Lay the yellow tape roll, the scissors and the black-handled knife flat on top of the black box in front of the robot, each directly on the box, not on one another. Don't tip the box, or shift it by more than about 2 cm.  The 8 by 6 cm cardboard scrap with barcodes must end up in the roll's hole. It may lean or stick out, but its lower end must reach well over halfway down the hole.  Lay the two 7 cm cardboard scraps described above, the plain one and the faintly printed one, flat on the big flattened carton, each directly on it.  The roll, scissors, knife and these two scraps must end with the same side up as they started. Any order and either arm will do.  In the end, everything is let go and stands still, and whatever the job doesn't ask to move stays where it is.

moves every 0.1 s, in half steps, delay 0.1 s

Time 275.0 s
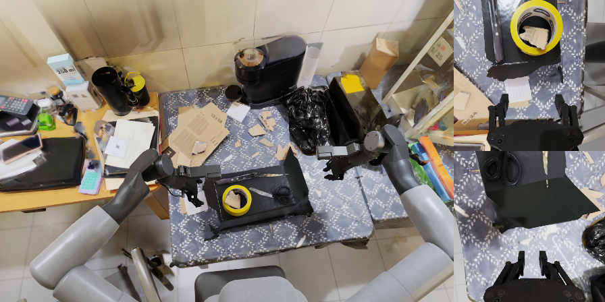C564 R586762354463593500499500600022e627688278 L474750332537593504510500400071e403679266

hold
hold
hold
hold
hold
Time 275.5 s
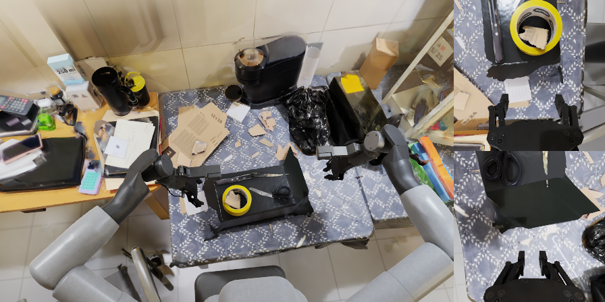C564 R586762354463593500499500600022e627688278 L474750332537593504510500401071e403679266

hold
hold
hold
hold
hold
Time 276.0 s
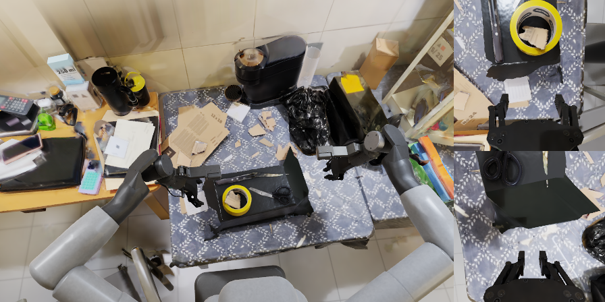C564 R586762354463593500499500600022e627688278 L474750332537593504510500401071e403679266

done
